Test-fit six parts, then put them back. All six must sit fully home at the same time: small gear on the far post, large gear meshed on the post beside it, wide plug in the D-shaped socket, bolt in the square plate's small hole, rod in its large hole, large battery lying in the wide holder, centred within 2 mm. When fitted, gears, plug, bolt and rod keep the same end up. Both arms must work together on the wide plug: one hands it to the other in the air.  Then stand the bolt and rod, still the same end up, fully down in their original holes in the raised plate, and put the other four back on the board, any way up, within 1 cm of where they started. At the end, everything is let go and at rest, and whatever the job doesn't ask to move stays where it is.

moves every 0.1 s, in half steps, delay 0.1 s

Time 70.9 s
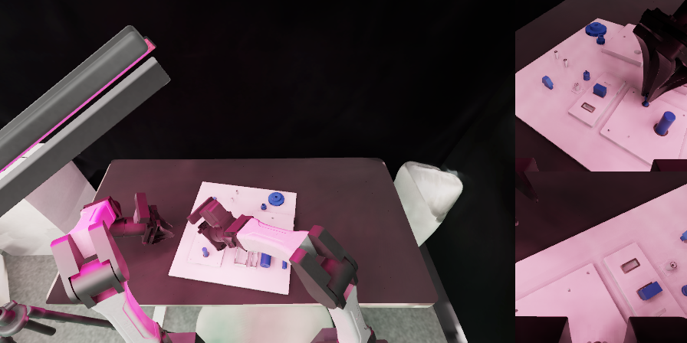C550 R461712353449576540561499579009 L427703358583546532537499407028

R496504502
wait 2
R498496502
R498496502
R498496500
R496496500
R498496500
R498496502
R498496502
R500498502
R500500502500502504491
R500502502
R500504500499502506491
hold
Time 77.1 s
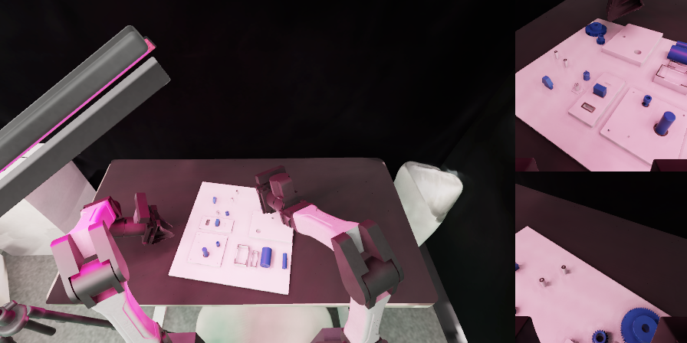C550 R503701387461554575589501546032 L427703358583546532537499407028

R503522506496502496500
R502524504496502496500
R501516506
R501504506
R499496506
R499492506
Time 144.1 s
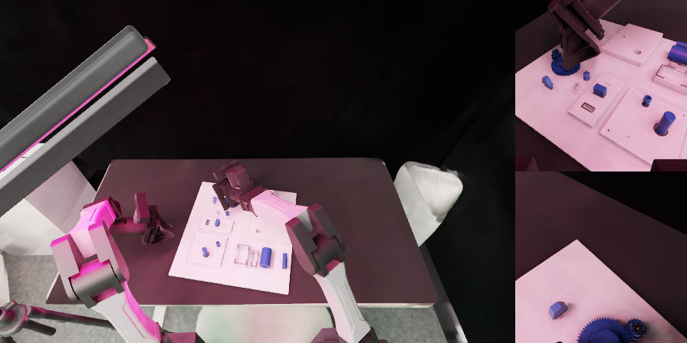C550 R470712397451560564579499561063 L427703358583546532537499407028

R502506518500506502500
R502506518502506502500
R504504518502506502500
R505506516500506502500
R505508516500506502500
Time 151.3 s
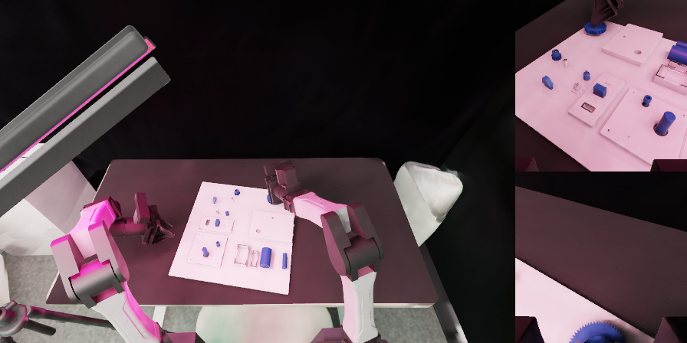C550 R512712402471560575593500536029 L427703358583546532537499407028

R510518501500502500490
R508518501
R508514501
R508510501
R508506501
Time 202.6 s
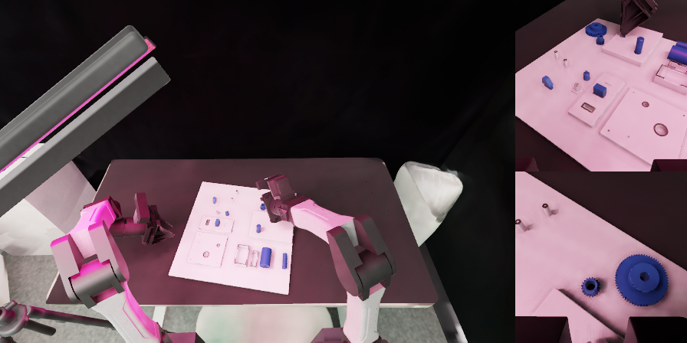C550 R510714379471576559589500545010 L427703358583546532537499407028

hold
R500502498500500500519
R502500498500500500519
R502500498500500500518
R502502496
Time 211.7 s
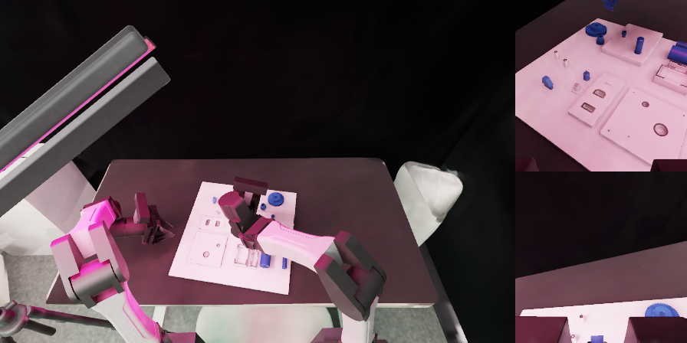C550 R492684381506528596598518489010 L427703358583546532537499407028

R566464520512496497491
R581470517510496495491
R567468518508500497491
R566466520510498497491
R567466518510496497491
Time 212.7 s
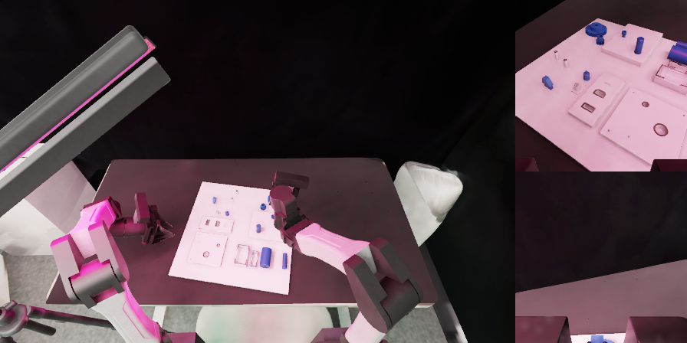C550 R518684388504521598598516492010 L427703358583546532537499407028

R551520513497498490491
R531538511489498489491
R511532507491496491491
R508560503483498488491
R508586501477500486491
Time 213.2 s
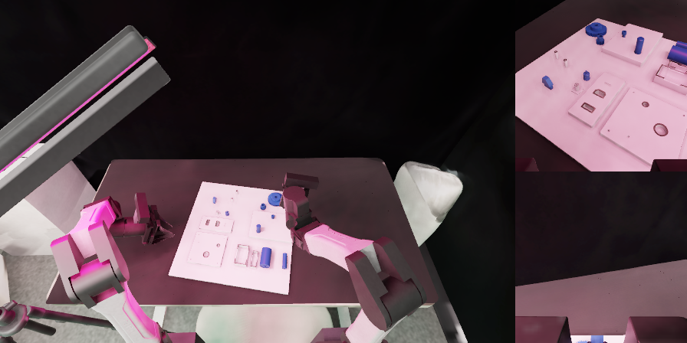C550 R524688390504523597599513493010 L427703358583546532537499407028

R510580501479502486491
R512580499479502486491
R514572499481502486491
R512568499483502486491
R514564499483502488491
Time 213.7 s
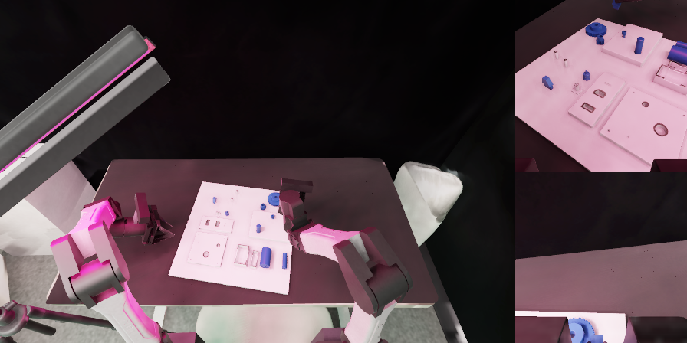C550 R524702389504533594600507493010 L427703358583546532537499407028

R514554499485502489491
R514542501489504491491
R514538501489504491491
R514534501491504491491
R512530501491502491491
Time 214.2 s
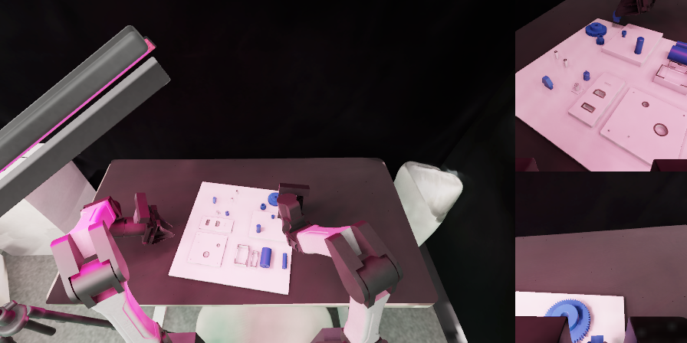C550 R524709389505538592600504493010 L427703358583546532537499407028

R512526501491502491491
R512524501493502493491
R512524501493504493491
R512524501493504493491
R512526501491504493491
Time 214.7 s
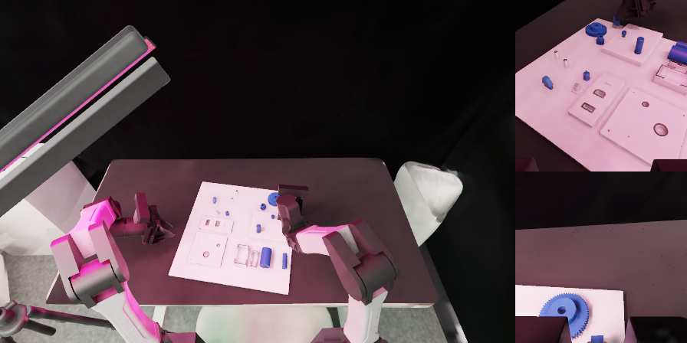C550 R524711388505539592600503493010 L427703358583546532537499407028

R512520501493502493491
R512516501493502493491
R512514501495504493491
R512514501495504493491
R512514503495504493491
R512514503495504493491
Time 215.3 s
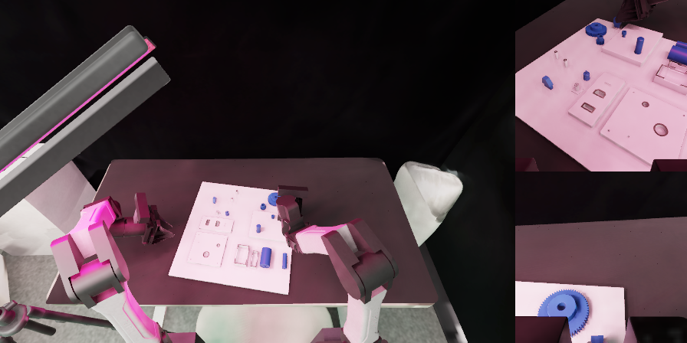C550 R524712388505540591600502494010 L427703358583546532537499407028

R512512503495504493491
R510504503496504496491
R510500503
R508500503
R506500503
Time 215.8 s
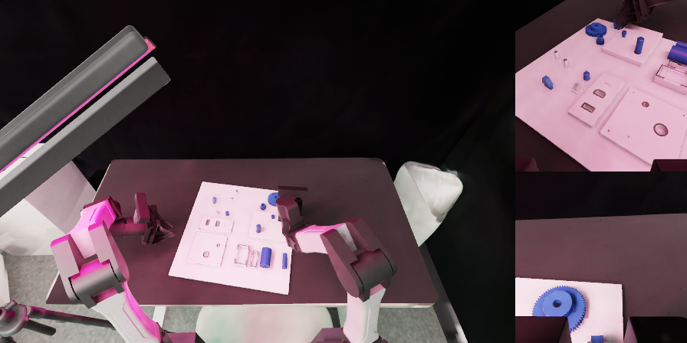C550 R525714388506542591600501493010 L427703358583546532537499407028

hold
hold
hold
hold
hold
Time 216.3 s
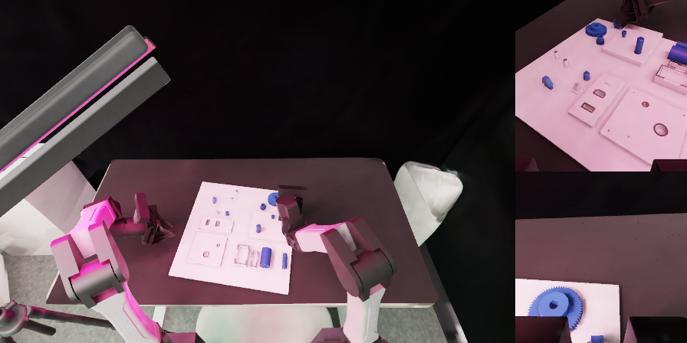C550 R526714389507542590600500492010 L427703358583546532537499407028

R500500500500500500519
R498500500500500500519
R500500500500500500518
hold
hold
hold
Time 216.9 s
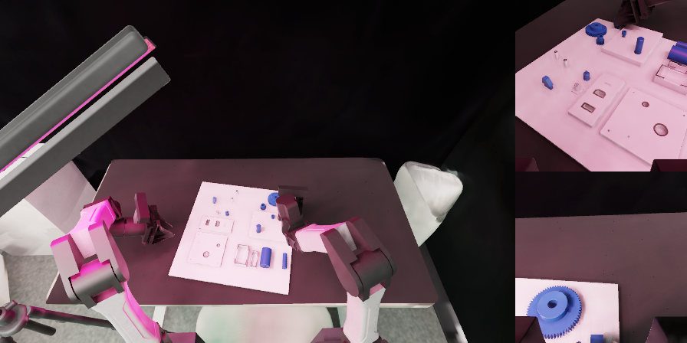C550 R526714388508543590600499492029 L427703358583546532537499407028

hold
R498482502506498503500
R498464502510498505500
R496436504515498507500
R495408506521500510500
R495382506527500512500
R496372504529500515500
R496380496529498515500
R497390488527498514500
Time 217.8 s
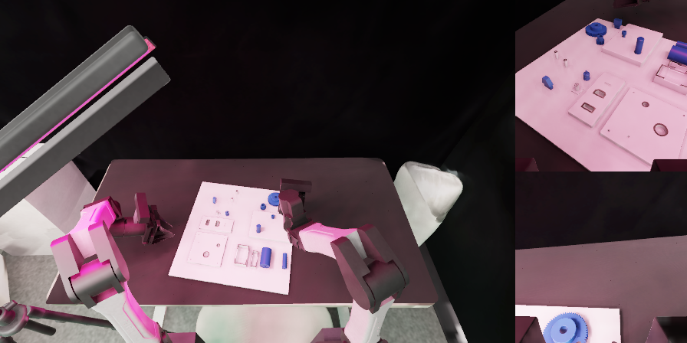C550 R525698390506531595599506492029 L427703358583546532537499407028

R498420474521498512512
R499450462515498509512
R500476456509500507505
R500486458506500505500
R493484463505498507500
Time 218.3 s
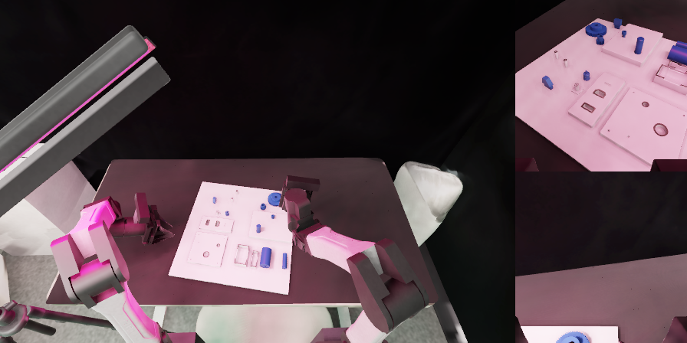C550 R527690387506525597599509491040 L427703358583546532537499407028

R491478467507498507505
R493480467507498507505
R493488465507498507500
R493490465505498509500
R492486473507498509500
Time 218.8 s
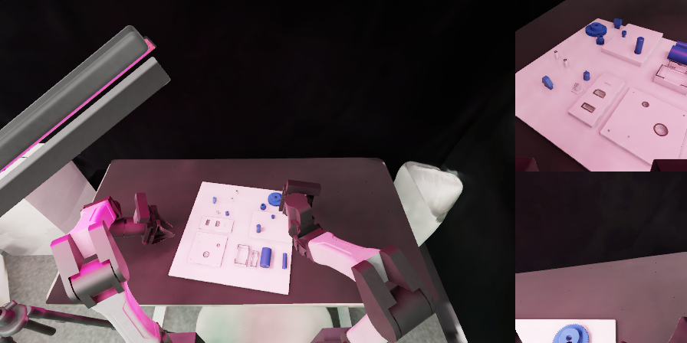C550 R527689383506525597599509492045 L427703358583546532537499407028

R492480481507498509500
R491482483507498509500
R491484483507498509500
R491484485507498509500
R491484485507498509500
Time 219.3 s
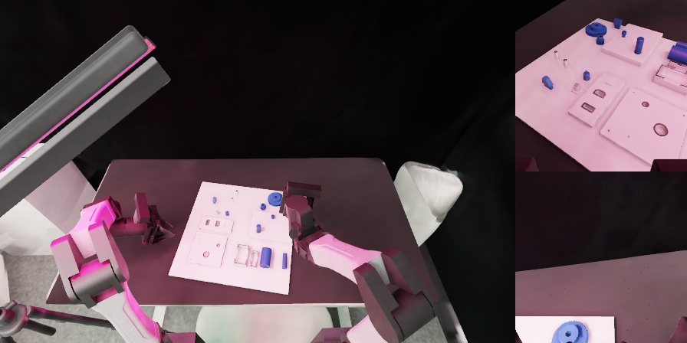C550 R527689382506525597599509492045 L427703358583546532537499407028

R491482489507498509500
R492486495505500507500
R496492500
hold
hold
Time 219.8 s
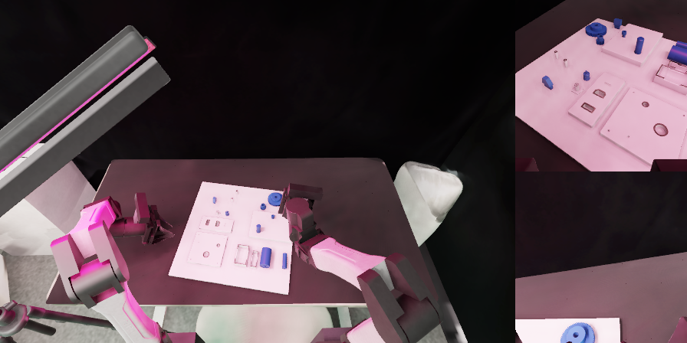C550 R526687380504522598599513493045 L427703358583546532537499407028

hold
hold
hold
hold
hold
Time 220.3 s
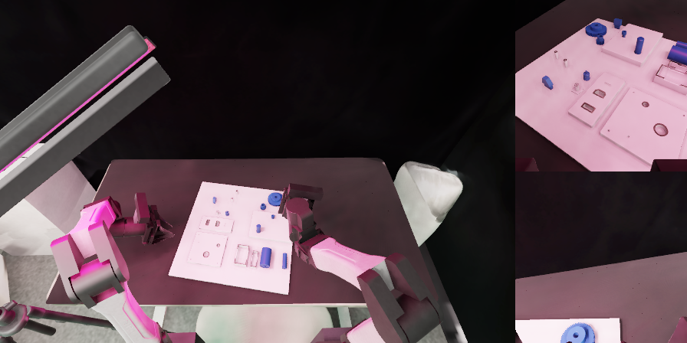C550 R526687380504522598599514493045 L427703358583546532537499407028

hold
hold
hold
hold
hold
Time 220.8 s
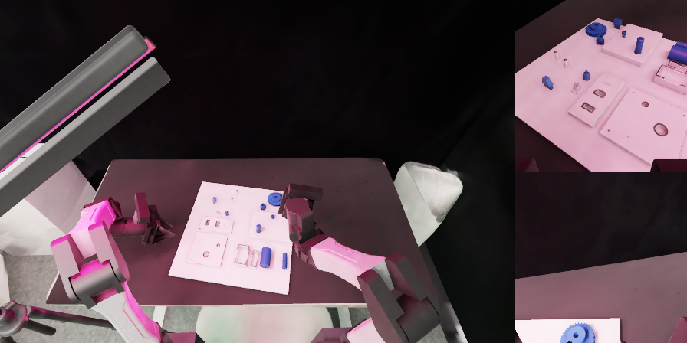C550 R526687380504522598599514493045 L427703358583546532537499407028

hold
hold
hold
hold
hold
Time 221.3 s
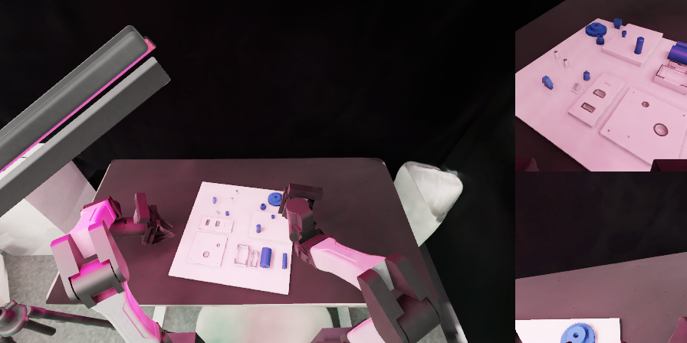C550 R526687380504522598599514493045 L427703358583546532537499407028

done
